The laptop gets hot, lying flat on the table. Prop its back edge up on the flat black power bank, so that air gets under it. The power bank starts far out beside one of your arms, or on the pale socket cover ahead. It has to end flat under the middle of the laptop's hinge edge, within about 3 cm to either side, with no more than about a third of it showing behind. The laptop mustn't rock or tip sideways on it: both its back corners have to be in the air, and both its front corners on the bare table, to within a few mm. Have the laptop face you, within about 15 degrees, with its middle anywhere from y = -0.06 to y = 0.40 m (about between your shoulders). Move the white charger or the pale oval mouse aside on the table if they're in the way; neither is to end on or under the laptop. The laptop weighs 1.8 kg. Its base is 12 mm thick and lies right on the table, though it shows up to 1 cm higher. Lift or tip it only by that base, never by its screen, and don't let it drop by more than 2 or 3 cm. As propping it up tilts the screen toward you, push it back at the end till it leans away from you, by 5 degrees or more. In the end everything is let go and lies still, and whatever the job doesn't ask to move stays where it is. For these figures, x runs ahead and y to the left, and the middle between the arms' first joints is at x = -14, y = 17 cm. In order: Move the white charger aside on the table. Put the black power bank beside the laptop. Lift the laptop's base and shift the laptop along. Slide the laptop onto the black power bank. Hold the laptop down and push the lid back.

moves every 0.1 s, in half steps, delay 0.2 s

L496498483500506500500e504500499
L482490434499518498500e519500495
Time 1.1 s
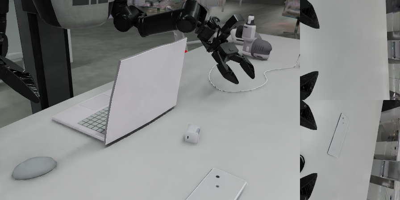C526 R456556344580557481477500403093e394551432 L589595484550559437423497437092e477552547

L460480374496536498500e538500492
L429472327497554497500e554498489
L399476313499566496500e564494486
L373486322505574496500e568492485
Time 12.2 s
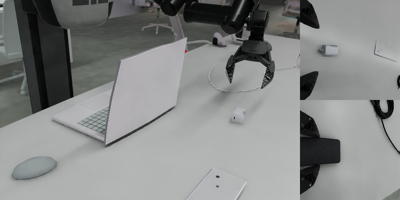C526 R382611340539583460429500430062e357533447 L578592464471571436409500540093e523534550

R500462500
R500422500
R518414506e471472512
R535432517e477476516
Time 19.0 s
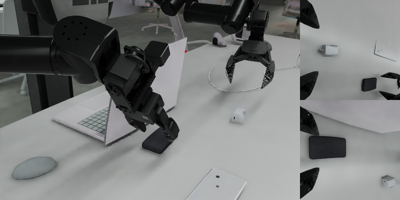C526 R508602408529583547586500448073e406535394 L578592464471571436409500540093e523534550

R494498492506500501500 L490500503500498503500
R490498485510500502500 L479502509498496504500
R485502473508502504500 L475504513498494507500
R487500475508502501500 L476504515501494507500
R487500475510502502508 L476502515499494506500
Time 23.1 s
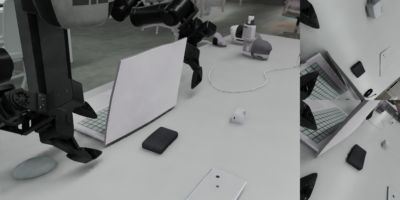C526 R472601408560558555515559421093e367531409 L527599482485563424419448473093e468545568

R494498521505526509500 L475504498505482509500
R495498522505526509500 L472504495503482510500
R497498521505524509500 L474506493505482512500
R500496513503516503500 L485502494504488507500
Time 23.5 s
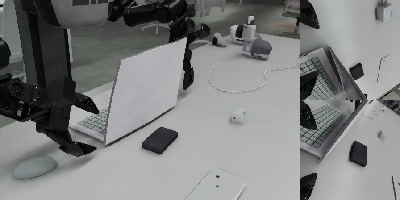C526 R470602412564561547499562422093e364533417 L522600481490565424426444462093e462545565

R501496510501516504500 L488502495502490506500e486498496
R500500513501518507500 L485504494504488507500e482498494
R503498516504516505500 L483504498504488507500
R502498512504516505500 L485502494502488506500
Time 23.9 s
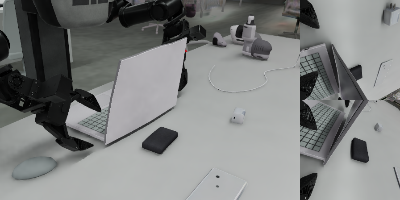C526 R470602415566564540486563423093e363536427 L519601480493566426433441454093e458546562

R502500509502516506500 L486504493504488505500
R503498510501514504500 L488504495504488505500
R504498507501512504500 L486502493502492506500e489498496
R502498509501512504500 L489504493502492506500e496498501
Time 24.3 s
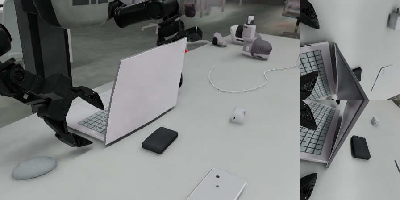C526 R470602418567566533474563427093e364539436 L516601478496568427440440447093e453546558

R505498506501512504500 L496504501503492503500
R504498507503510503500e496498511 L493504498503492503500
R504498505501508502500e490494503 L492502496503494503500
R497504505501508504500 L491502495501494504500
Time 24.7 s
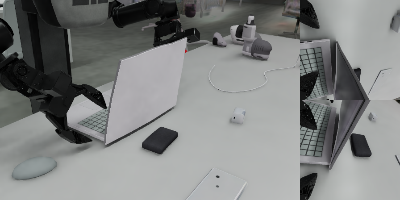C526 R472602419568567529468563430093e366540442 L514602478498569428444439444093e452546557

R499502508501508504500 L493502498503494503500
R502498506500508503500e492494506 L496506501504494505500
R504500505500510503500e486492499 L494504499503494503500
R499504508501508504500 L496504498503494503500
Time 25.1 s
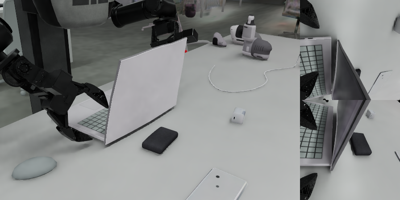C526 R472602420568569525462562432093e365540444 L513602476499570428447439441093e450546556

R501504510504508505500 L493504498503494503500
R504500507503508503500 L494504499503492503500
R505498503501508502500e486490496 L494506499503492503500
R505498503501506502500e477484482 L496506501503494503500
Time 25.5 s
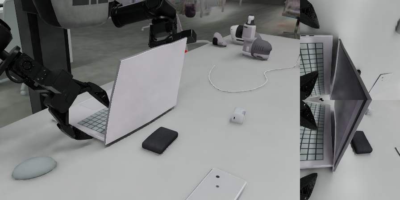C526 R472603422567571522456562435093e364539445 L511602475501571429451439438093e450545557

R494506508
R497502505
hold
hold
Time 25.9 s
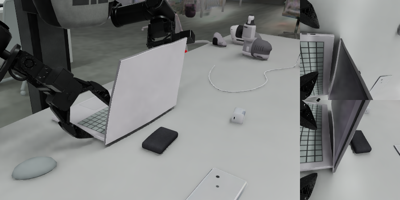C526 R472603422567571521454562437093e363538444 L511603475501571430453439436093e449545558

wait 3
R502502499 L500502497
R503504500 L499504496
R506506501 L496506493
R507506499e493494482 L495506491e514496523
R506504498e491492479 L495506494e516496528
R500506503 L494510499
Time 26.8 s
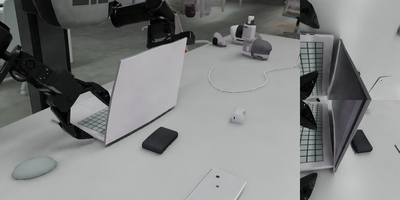C526 R473604422567571520454562437093e362538444 L511603474503571430454438436093e449544559

R501506504 L495506494
R504506502 L495504491
R504508499 L498506491e519494529
R506506498e497498487 L498504491e522492536
